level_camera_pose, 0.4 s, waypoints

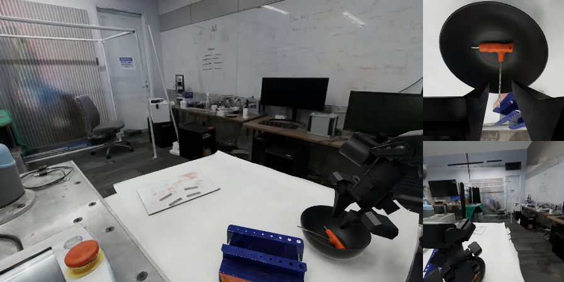R 329 386 440, -37 91 15, -1 16 -99, 33. Camera 490, -1 34 94, 100 2 0
R582596360463591515499516401033

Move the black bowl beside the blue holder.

R589596361467593518539531414034
